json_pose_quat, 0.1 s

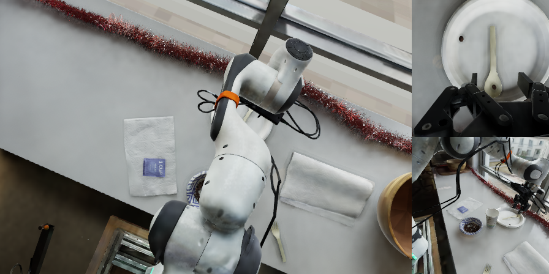R 664 -40 72, -25 5 -97, 18 98 0, 64. Camera 424 49 1065, 8 2 -100, 37 -93 1
{"arm": {"position": [0.664, -0.040, 0.072], "rotation": [0.129, -0.089, -0.988, -0.014], "gripper": 0.064}}

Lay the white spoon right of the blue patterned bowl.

{"arm": {"position": [0.640, -0.036, 0.053], "rotation": [0.133, -0.086, -0.987, -0.010], "gripper": 0.030}}
